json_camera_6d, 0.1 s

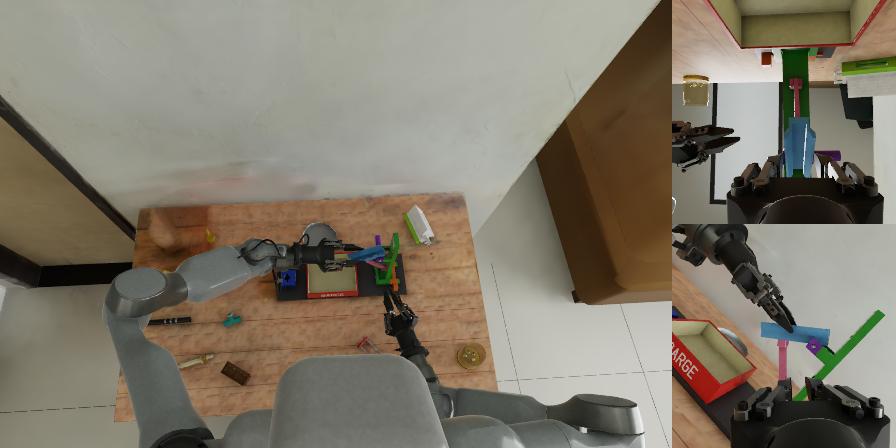R 142 182 1165, -27 -78 56, 69 -57 -45, 19. L 71 88 1185, 99 3 17, -5 -90 44, 37. Camera 1272, 0 -44 -90
{"right": {"position": [0.142, 0.182, 1.165], "rotation": [-0.671, -0.266, -0.692, 0.689, -0.568, -0.450], "gripper": 0.019}, "left": {"position": [0.071, 0.088, 1.185], "rotation": [-0.164, 0.445, 0.881, -0.050, -0.895, 0.443], "gripper": 0.037}}

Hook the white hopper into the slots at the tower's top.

{"right": {"position": [0.148, 0.189, 1.153], "rotation": [-0.690, -0.256, -0.677, 0.669, -0.583, -0.461], "gripper": 0.019}, "left": {"position": [0.071, 0.088, 1.186], "rotation": [-0.164, 0.444, 0.881, -0.051, -0.896, 0.442], "gripper": 0.037}}
